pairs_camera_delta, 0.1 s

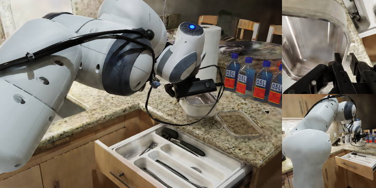R 150 14 1106, 2 58 82, -98 19 -10, 17. Camera 553, 0 -92 -40

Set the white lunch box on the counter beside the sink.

position x=-44 y=-8 z=+11 rotation rx=+0.2 ry=+0.3 rz=-1.5 grip=-17
